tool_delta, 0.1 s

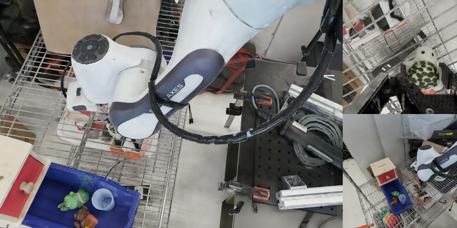R -151 750 335, -2 100 0, 77 1 -64, 53. Camera 772, 0 89 45, 100 0 0

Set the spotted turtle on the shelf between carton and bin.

R501497510499502496460
